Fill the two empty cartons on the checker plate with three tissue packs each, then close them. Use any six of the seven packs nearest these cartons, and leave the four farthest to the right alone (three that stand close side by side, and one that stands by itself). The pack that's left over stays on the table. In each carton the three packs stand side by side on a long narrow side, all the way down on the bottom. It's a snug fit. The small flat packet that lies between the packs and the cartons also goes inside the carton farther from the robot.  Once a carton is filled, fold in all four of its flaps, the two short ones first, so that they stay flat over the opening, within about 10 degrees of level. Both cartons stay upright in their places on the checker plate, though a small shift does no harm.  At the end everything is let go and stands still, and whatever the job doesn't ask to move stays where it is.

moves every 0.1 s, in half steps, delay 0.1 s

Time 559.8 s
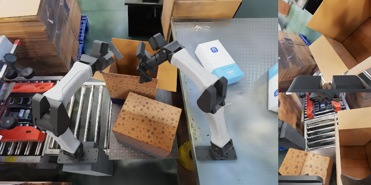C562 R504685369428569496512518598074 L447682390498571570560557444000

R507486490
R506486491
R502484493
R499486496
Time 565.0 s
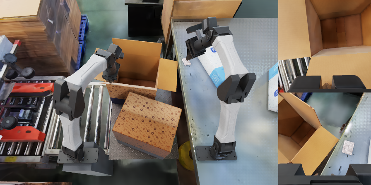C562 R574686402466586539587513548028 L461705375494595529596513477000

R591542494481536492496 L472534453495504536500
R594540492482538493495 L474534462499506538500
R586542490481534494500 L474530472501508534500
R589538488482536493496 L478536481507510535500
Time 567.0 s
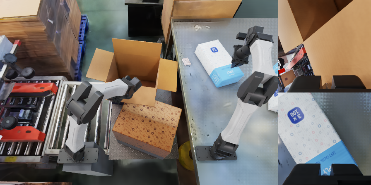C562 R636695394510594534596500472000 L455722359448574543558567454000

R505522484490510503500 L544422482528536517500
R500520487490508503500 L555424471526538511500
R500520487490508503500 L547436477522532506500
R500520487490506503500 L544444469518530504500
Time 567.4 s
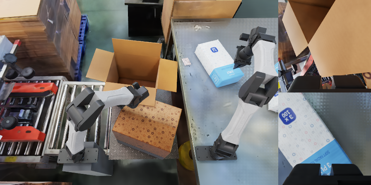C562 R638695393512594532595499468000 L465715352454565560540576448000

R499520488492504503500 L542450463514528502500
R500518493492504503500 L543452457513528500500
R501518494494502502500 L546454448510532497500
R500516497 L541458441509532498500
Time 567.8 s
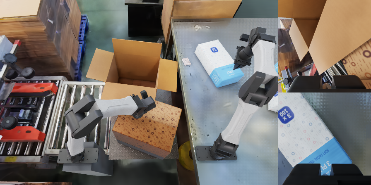C562 R637696392512595530594499466000 L474712344464563568531577445000

R500514500 L533460445506528498500
R500508500 L534464442506530498500
L530468437505530496500
L524470436503528498500
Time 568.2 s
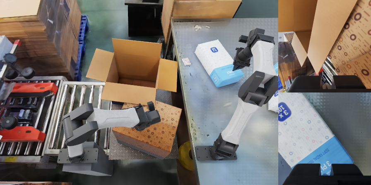C562 R637698392511595528594499466000 L480710334476563573522577441000

L525474433502528496500
L522478430499528496500
L515482434498526494500
L514486429497528492500
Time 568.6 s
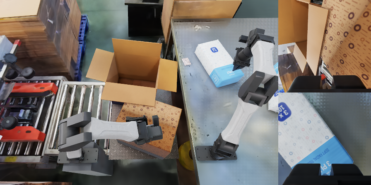C562 R637698392511595528594499466000 L486708322489563577511577437000

L512490423494528492500
L511494429494526492500
L510498424491526492500
L506502422490526493500
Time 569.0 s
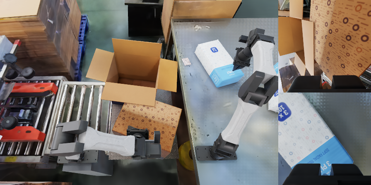C562 R637698392511595528594499466000 L489708310503565576499576435000

L503502428488524491500
L504512426488524491500
L503522428487524490500
L506528428487522490500
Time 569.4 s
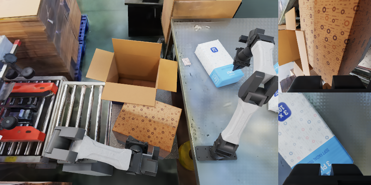C562 R637698392511595528594499466000 L490710298514567572486574434000

L512546440486518488500
L521562451486512485500
L522574463488508487500
L520588477490504487500
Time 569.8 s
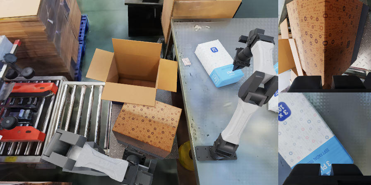C562 R637698392511595528594499466000 L489717289522570568478571433000

L522594489490500487500
L522592496492498486500
L525590506494496485500
L524584512494496485500
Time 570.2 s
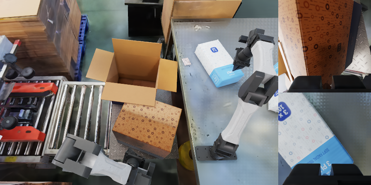C562 R637698392511595528594499466000 L489731288522571567476570433000

L523572517494496485500
L523556517495496486500
L529542518495498486500
L532534519496500488500
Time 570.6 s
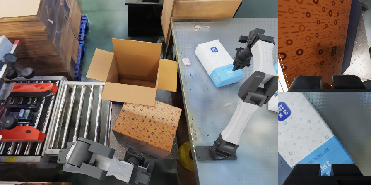C562 R637698392511595528594499466000 L489742290522571567479570432000

L527528522497500490500
L523524520497502492500
L519518518497502492500
L518516517498502494500
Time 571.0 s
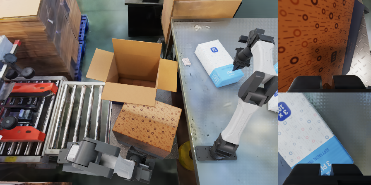C562 R637698392511595528594499466000 L492746293524571567481570432000

L516516515498502494500
L515518516
L512516516
L510510513
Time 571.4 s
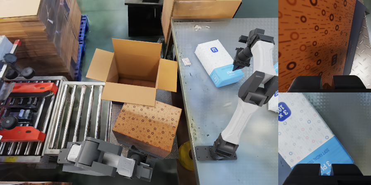C562 R637698392511595528594499466000 L493748294525571566481571432000

L509506508
L508504507
L506504505
L505504506
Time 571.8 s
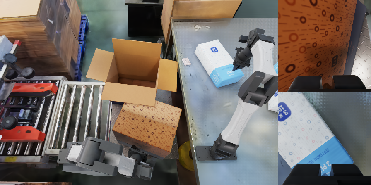C562 R637698392511595528594499466000 L494748295525571566481571432000

L504504505
L502502503
hold
hold
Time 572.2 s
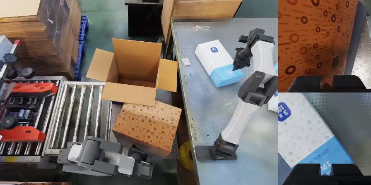C562 R637698392511595528594499466000 L494749295526571566482570431000

hold
hold
hold
R500518500 L505504514
R500536500498500501500 L511506527
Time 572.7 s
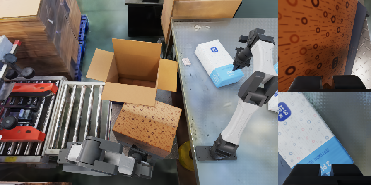C562 R637698392511595528594499466000 L494749296526571565482570431000

R500540500 L509498536506498501500
R501526504500500500500 L507488535510498500500
R501528502498500501500 L507482535516498498500
R498536494492500503500 L504476542519494496500
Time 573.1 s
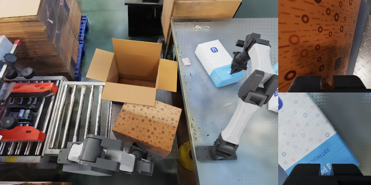C562 R637705390510596525594499466000 L495749298525571565481570431000

R496546488488500504500 L507474552521494494500
R491554482485500506500 L512472562522492493500
R493562465476502508500 L515472569521490491500
R497570447469502509500 L516472571520490490500
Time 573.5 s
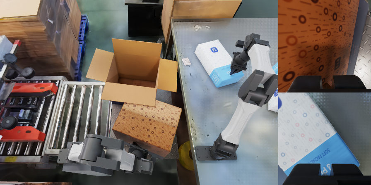C562 R637705390510596525594499466000 L494750300525571565478570432000

R500500500500500500500 L500500500500500500500
R500500500 L500500500500500500500
L499496498
R500504497 L500494500
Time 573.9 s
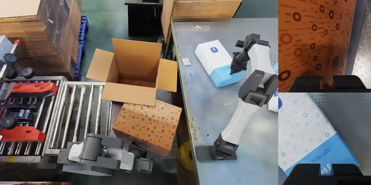C562 R637705390510596525594499466000 L493750300524573564477569431000

R500506497 L500494497
R500506497 L502494499
R499502506 L502494499
R501500512500500500500 L502494499
R498518504494500502500 L502494499
R496536495488500504500 L500494500
R494548485484500505500 L501494502
R491558479478500507500 L501494502
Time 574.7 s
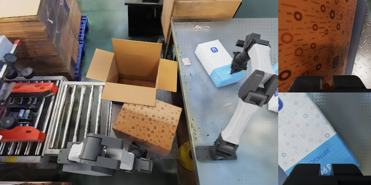C562 R637705390510596526594499466000 L493750300524572565478569431000

R494566462470500507500 L500496500
R496576445463502508500 L502496499
R500574430460504507500
R500574417456504508500
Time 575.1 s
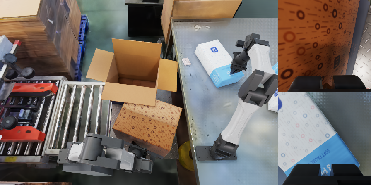C562 R637706390510596525594499466000 L493750300524571566479570432000

R495570388454506509500
R492568360451510512500
R493568365451508512500
R483568352448508517500
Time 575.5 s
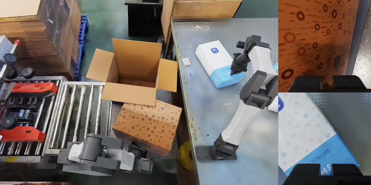C562 R637705387511596527594499465000 L493749300524571566479570432000

R470566352449508519500
R469566363449506519500
R452564358449504521500
R439562360451500522500
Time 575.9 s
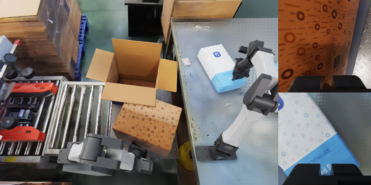C562 R637705379512596527593499463000 L493749300524571566479570432000

R440560368451500522500
R430556365448498524500
R423558368449496526500
R429556373451496525500
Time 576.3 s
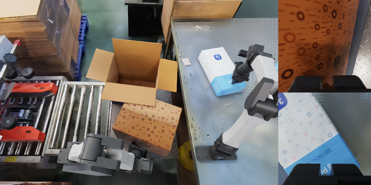C562 R634705372512595528593499463000 L493749300524571566479570432000

R435556384449498526500
R424556387451494525500
R408552379454490525500
R412552381452492526500
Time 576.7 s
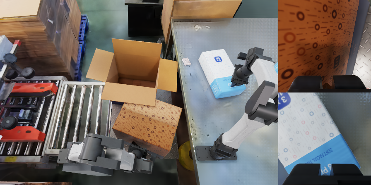C562 R632705368512595528593499464000 L493749300524571566479570432000

R403550382452488526500
R400550388455486527500
R406548393455488527500
R396548393455484527500
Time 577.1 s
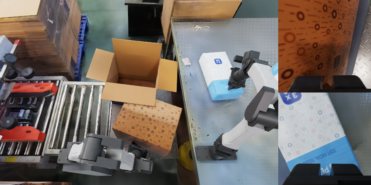C562 R626705363511595529595499468000 L493749300524571566479570432000

R393548398458482527500
R402548401458484527500
R396544406459480526500
R395544411461478525500
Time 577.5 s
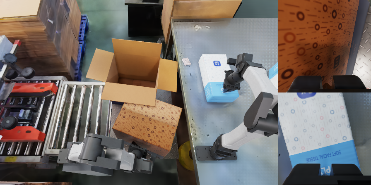C562 R618705359509595529597498475000 L493749300524571566479570432000

R384542413463472523500
R377542417464470522500
R380540428466468521500
R384538437467468520500
